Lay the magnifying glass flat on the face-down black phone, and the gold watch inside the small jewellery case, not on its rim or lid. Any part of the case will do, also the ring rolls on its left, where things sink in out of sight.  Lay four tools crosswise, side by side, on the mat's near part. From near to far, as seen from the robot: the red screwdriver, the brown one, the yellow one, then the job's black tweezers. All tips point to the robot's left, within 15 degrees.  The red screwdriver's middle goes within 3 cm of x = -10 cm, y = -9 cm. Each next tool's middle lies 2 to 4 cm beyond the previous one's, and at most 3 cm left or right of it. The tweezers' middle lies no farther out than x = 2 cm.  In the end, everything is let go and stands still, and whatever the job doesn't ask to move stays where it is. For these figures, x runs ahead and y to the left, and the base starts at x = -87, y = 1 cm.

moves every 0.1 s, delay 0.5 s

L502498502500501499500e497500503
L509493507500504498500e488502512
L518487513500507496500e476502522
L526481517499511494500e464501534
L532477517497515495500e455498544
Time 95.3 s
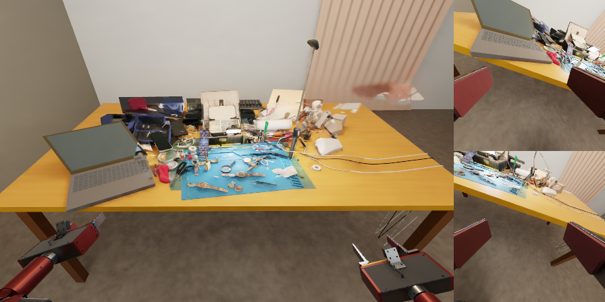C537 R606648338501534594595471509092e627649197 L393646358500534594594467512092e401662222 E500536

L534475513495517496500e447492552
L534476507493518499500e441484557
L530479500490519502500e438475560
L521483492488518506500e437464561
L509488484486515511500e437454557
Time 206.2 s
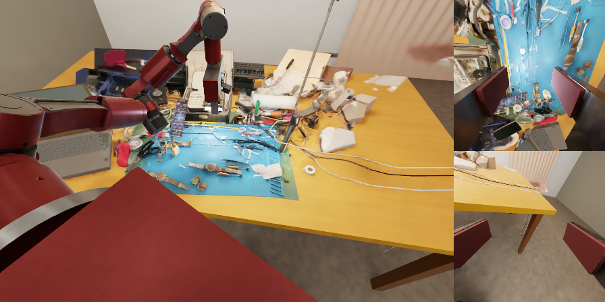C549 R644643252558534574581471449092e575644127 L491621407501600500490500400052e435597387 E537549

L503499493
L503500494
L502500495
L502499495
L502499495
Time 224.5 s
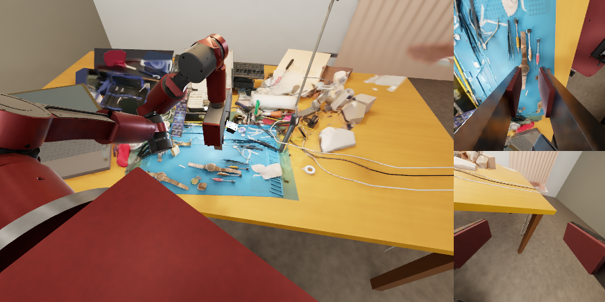C549 R644643252558534574581471449092e575644127 L494626366501600499482499402019e442609380 E537549

hold
hold
hold
hold
hold
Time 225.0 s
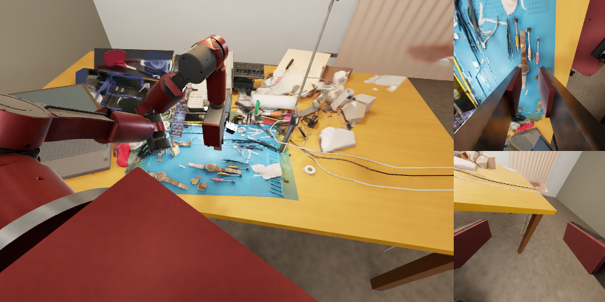C549 R644643252558534574581471449092e575644127 L494626366500600499482499402019e441608380 E537549

hold
hold
hold
hold
hold
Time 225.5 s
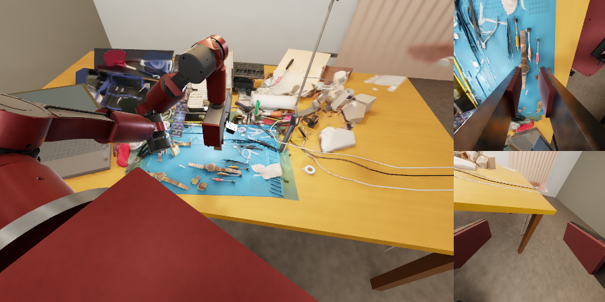C549 R644643252558534574581471449092e575644127 L494626366500600499482499402019e441608380 E537549

done
